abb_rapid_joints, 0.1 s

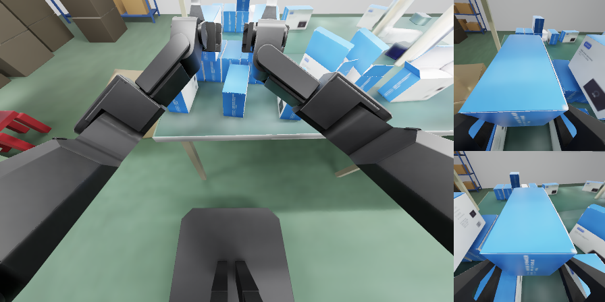R joints -61 12 58 -84 -20 -61 62, 752 -97 195, 92 -15 -36, -16 -99 0, 82. L joints 58 -16 -48 82 35 36 -50, 780 98 190, 92 -12 -37, -13 -99 1, 81. Torso joints 140. Base. Camera 217 27 382, 50 -1 -87, 0 -100 0
T_ROB_R: MoveAbsJ [-61.2,11.9,58.4,-83.5,-19.9,-60.8,62.2], vmax, fine, tool0;
T_ROB_R: g_MoveTo 81.6;
T_ROB_L: MoveAbsJ [58.2,-15.8,-47.5,82.4,34.6,35.8,-50.5], vmax, fine, tool0;
T_ROB_L: g_MoveTo 81.3;
Set_torso [140.0];
Set_base [0.0,0.0,0.0];

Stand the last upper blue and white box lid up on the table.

T_ROB_R: MoveAbsJ [-60.3,15.2,60.8,-90.9,-15.8,-64.1,67.5], vmax, fine, tool0;
T_ROB_R: g_MoveTo 65.0;
T_ROB_L: MoveAbsJ [56.3,-17.8,-48.3,89.8,32.0,39.9,-54.3], vmax, fine, tool0;
T_ROB_L: g_MoveTo 64.7;
Set_base [-0.1,0.0,0.0];
